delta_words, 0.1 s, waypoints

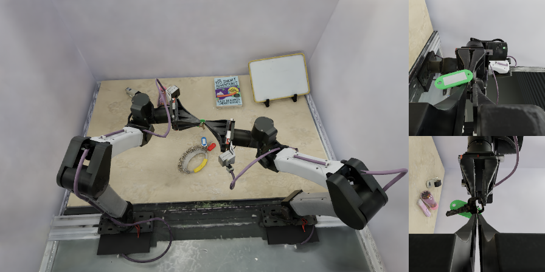R 9 618 418, -99 1 16, -1 -100 1, 2. L -31 616 434, 99 1 10, 1 -100 0, 8. Camera 879, -1 86 52, 100 1 0

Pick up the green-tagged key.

R up 1 tipaway 0 close 2 L right 1 down 2 away 3 tipnear 1 open 1
